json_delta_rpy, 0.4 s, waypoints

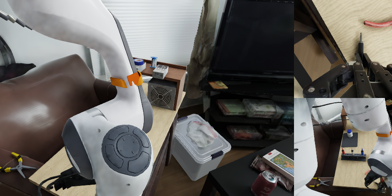R 230 -248 237, 13 21 -97, 85 -52 0, 10. Camera 45 -392 744, 81 29 -52, 36 -93 4

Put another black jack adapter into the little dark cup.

{"arm": {"position": {"x": 14.3, "y": -0.1, "z": 98.0}, "rotation": {"roll": -2.1, "pitch": 2.5, "yaw": -1.0}, "grip": 0.00}}
